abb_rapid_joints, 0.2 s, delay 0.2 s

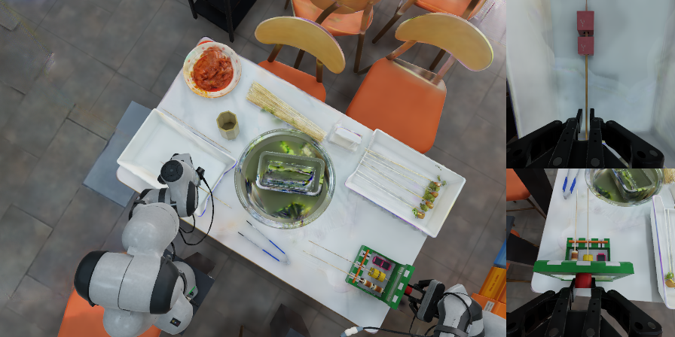R joints 2 0 -31 -134 22 117 -138, 419 -422 187, -3 43 -90, 100 9 1, 27. L joints -3 4 22 -160 -17 161 -54, 348 407 36, 0 -6 -100, 100 -3 1, 16. Camera 352 144 1475, 12 8 -99, 52 -85 0
T_ROB_R: MoveAbsJ [1.8,-0.3,-31.4,-133.6,22.5,116.9,-137.9], vmax, fine, tool0;
T_ROB_R: g_MoveTo 27.5;
T_ROB_L: MoveAbsJ [-3.1,3.8,21.7,-159.9,-17.0,161.4,-53.7], vmax, fine, tool0;
T_ROB_L: g_MoveTo 16.3;

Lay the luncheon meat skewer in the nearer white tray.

T_ROB_R: MoveAbsJ [2.0,-0.3,-31.2,-134.0,22.7,117.7,-137.1], vmax, fine, tool0;
T_ROB_R: g_MoveTo 25.7;
T_ROB_L: MoveAbsJ [-3.3,-0.4,23.3,-160.3,-10.3,158.1,-58.8], vmax, fine, tool0;
T_ROB_L: g_MoveTo 16.0;
